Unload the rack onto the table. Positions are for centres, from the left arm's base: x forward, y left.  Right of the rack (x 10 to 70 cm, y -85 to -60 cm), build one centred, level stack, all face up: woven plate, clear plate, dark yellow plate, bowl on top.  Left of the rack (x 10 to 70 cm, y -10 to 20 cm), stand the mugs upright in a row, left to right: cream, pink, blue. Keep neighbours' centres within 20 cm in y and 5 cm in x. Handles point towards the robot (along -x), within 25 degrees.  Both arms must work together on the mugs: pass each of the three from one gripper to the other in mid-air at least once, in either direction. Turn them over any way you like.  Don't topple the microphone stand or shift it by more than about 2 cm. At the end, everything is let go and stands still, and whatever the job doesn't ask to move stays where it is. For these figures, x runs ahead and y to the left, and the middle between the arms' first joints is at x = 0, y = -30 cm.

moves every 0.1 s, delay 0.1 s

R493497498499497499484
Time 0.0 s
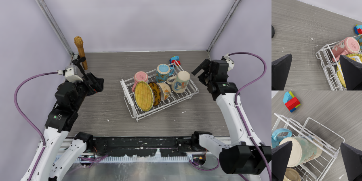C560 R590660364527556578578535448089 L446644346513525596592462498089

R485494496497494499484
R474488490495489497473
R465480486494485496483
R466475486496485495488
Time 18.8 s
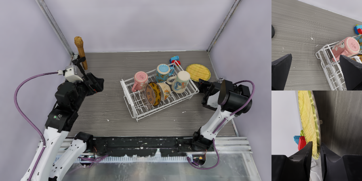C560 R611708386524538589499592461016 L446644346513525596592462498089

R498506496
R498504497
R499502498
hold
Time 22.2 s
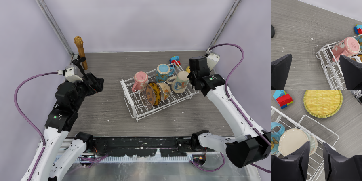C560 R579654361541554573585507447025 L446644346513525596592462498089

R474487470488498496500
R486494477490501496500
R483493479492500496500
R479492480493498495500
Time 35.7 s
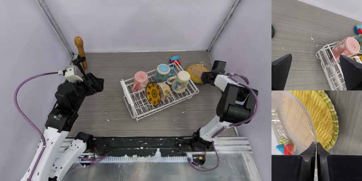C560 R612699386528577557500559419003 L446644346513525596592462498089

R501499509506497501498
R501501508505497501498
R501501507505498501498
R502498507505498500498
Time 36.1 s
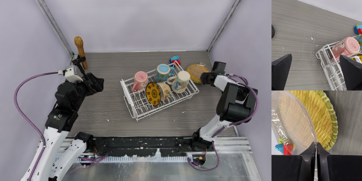C560 R611701386526578557499560420003 L446644346513525596592462498089

R502495507505498499498
R503493508505498499498
R503493508505498499498
R503493508505498499498
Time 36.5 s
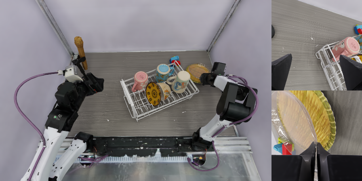C560 R611702386525578557499560420003 L446644346513525596592462498089

R503493508505498499498
R503494507504499499498
R502495505503499499498
R500497503
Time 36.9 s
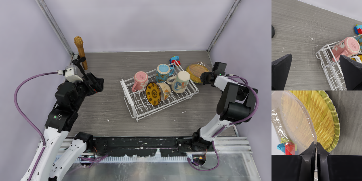C560 R612701388525576560499562422003 L446644346513525596592462498089

R500499501
hold
hold
hold
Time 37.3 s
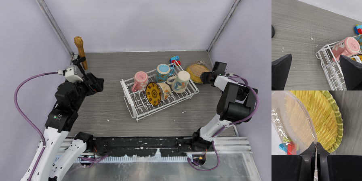C560 R612700388525575561500563423003 L446644346513525596592462498089

hold
R502504498
R505507496498500500498
R505513497
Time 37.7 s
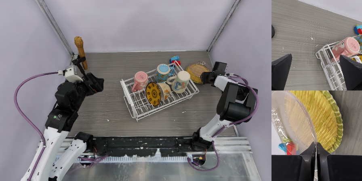C560 R612700388525575561500563423003 L446644346513525596592462498089

R503518497
R500518498
R499516499
R499507501
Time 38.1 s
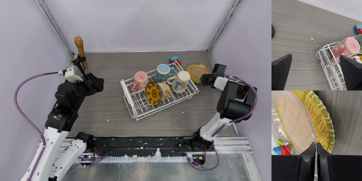C560 R613706387525577559500561421003 L446644346513525596592462498089

R500501503
R500498502
hold
R499500501501500500514
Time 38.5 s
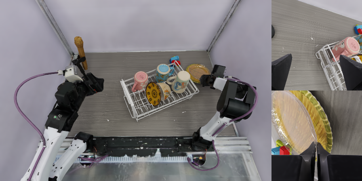C560 R613707387525576560500562421003 L446644346513525596592462498089

R499500500500500501510
R499500500500500501508
hold
hold
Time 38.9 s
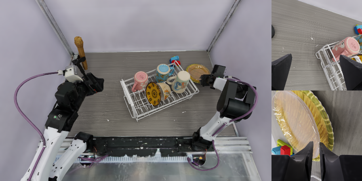C560 R613707388525576561500562422013 L446644346513525596592462498089

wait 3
R500497496
R499493493
R498484485
R497474478
R494459478499495495500
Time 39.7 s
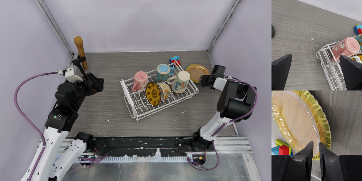C560 R613706386524577559500561421013 L446644346513525596592462498089

R490450481498490491500
R484449482495484487506
R479449484493480484506
R474446484493477482509
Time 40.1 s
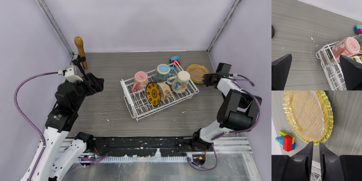C560 R611693380525575561509561421015 L446644346513525596592462498089

R470446483493475481505
R468449478492475481507
R467451474491476480500
R464454470491476480500
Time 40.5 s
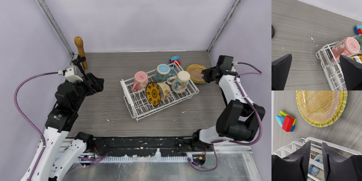C560 R603678378521574564536555424024 L446644346513525596592462498089

R462456467491476481500
R461459464491476481500
R462461462491477482500
R463467462492478483500
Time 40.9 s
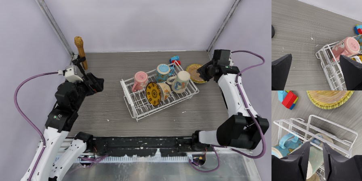C560 R590665371517575564561543434025 L446644346513525596592462498089

R466472463493480484500
R475479467494484486500
R475481469494484486500
R474481470495483486500
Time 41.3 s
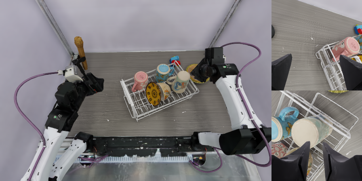C560 R578658363512577563579532447025 L446644346513525596592462498089

R476482473496485488500
R474483472496484488500
R474485471496484487500
R478487475497486488500
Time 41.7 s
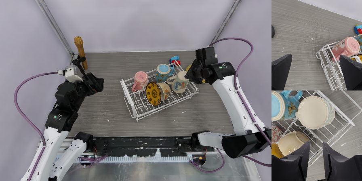C560 R568655356507579561589522461025 L446644346513525596592462498089

R475490476497485488500
R475493477497485487500
R479494481498487488500
R474498482498486487500
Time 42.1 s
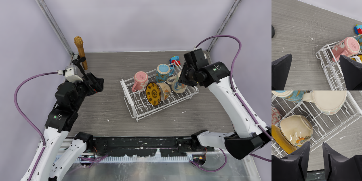C560 R557653350503581559596514477025 L446644346513525596592462498089

R475502483497486486500
R479501486498488487500
R475503486499486487500
R478503487500487487500
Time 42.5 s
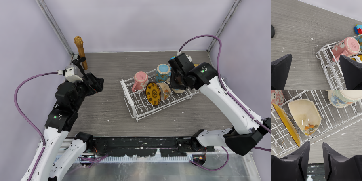C560 R546655345500583556600504493025 L446644346513525596592462498089

R478503488500487487500
R480503490501488488500
R487502493501491489500
R491501494502493490500
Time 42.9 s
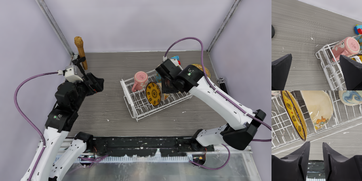C560 R537658341500584554600496507025 L446644346513525596592462498089

R493499495502494491500
R495498497502495492500
R496497498503495493500
R498497499503496493500
